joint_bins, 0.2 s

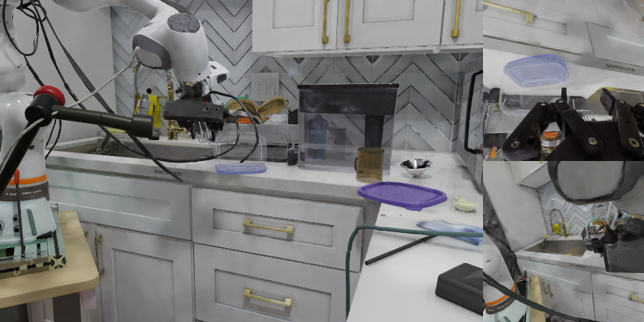R joints 21 -13 -60 -131 32 118 -108, 450 -205 117, 33 52 -79, -81 59 4, 53. Camera 41 -1202 252, 46 87 -19, 88 -47 0

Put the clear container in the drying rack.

130 142 121 134 142 118 113 154
